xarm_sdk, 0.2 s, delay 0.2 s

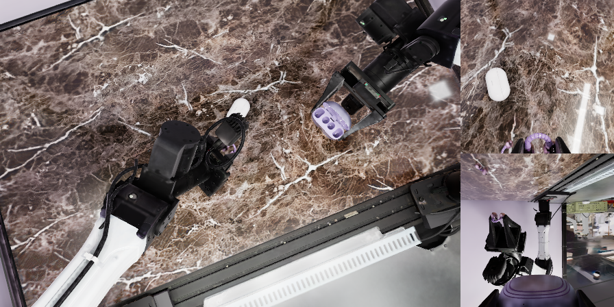R 213 -135 193, -32 89 -34, -94 -33 3, 65. L 241 47 126, 19 -69 -70, -94 -34 8, 27. Camera 126 91 766, 17 -7 -98, -37 -93 0
right.set_servo_cartesian([212.6, -134.5, 193.0, 175.6, 70.2, -74.8])
right.set_gripper_position(577)
left.set_servo_cartesian([240.8, 47.4, 125.9, 173.5, -45.2, -65.4])
left.set_gripper_position(246)

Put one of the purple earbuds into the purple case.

right.set_servo_cartesian([212.6, -134.6, 192.9, 176.0, 70.2, -74.5])
right.set_gripper_position(537)
left.set_servo_cartesian([218.1, -10.2, 197.9, 178.9, -71.2, -75.9])
left.set_gripper_position(220)
